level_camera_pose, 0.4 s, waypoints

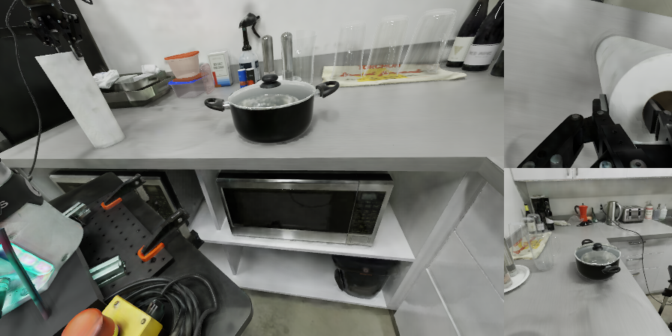R -518 17 662, -1 100 0, -100 -1 1, 38. Camera 284, -8 58 81, 99 13 0
R371504415499600500400499501038

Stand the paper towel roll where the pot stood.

R370505415500600500400500500000
